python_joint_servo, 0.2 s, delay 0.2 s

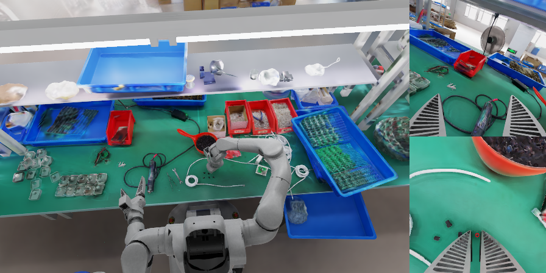R joints 21 -31 -119 -93 135 -43 -40, 484 -86 19, 13 4 -99, 49 -87 3, 14. L joints 145 2 -20 -162 -43 15 16, 346 362 231, 91 22 -36, 34 -89 30, 119. Camera -148 -3 1407, 54 -3 -84, -8 -100 -2
right.servo_j([0.375, -0.543, -2.078, -1.624, 2.348, -0.742, -0.702])
right.gripper.move(0.014)
left.servo_j([2.524, 0.038, -0.354, -2.834, -0.757, 0.258, 0.287])
left.gripper.move(0.119)

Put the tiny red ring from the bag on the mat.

right.servo_j([0.450, -0.584, -2.064, -1.708, 2.432, -0.768, -0.765])
right.gripper.move(0.019)
